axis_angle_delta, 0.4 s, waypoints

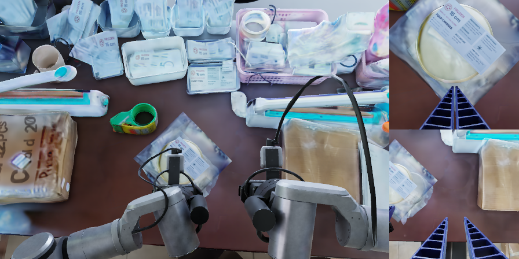R 363 -143 199, 43 1 -90, 2 -100 0, 30. L 372 60 77, 43 2 -90, 4 -100 0, 5. Camera 194 12 1028, 35 1 -94, 4 -100 0

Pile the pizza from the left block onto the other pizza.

right position: 0.0 0.0 0.0; rotation: -0.39 0.42 -0.82 0.6; gripper: 3.0
left position: -0.5 -1.5 -4.5; rotation: -0.02 0.02 -1.00 2.1; gripper: 0.0
